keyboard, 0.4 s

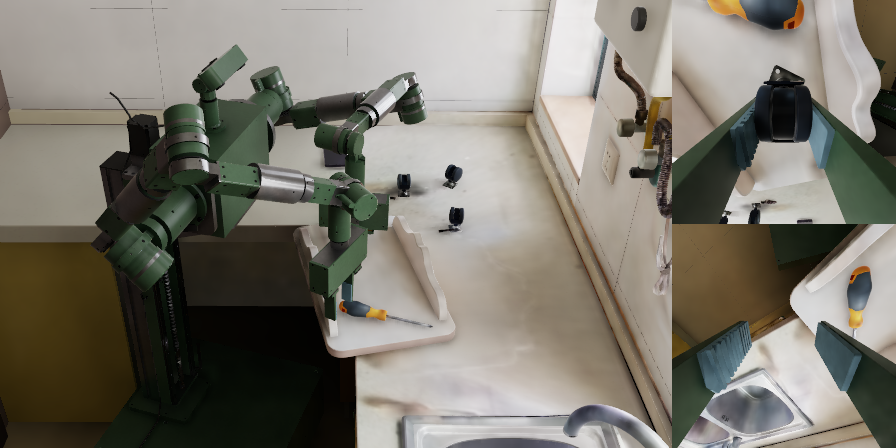R 6 1058 1256, 0 100 0, 50 0 86, 59. L 40 1099 1492, 0 100 0, -99 0 10, 34. Camera 1226, 0 56 83, 100 0 0

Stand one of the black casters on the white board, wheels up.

R> x1 L> d2 f16 s1 x34
